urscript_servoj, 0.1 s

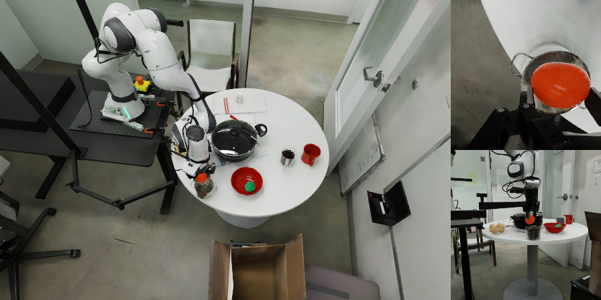R joints -24 37 -14 -118 18 153 17, 448 -373 122, -1 0 -100, 94 35 0, 53. Camera 607 -929 1171, -5 57 -82, 99 10 1
servoj([-0.4275, 0.6401, -0.2459, -2.0681, 0.3070, 2.6757, 0.2943])
rq_move(95)

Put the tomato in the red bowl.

servoj([-0.4242, 0.6292, -0.2493, -2.0751, 0.3011, 2.6696, 0.3062])
rq_move(217)
